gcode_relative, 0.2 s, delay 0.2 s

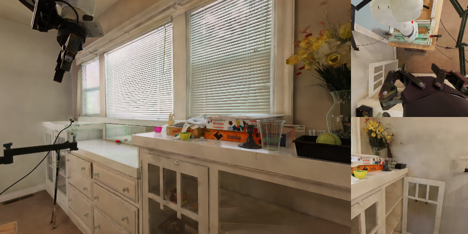R 246 149 256, -26 -24 -94, -14 97 -21, 89. Camera 199 -448 152, 62 79 -4, 79 -62 -1

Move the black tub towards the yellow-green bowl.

G91 G1 X27.2 Y2.4 Z3.4 A2.8 B-0.5 C3.5 S88.6
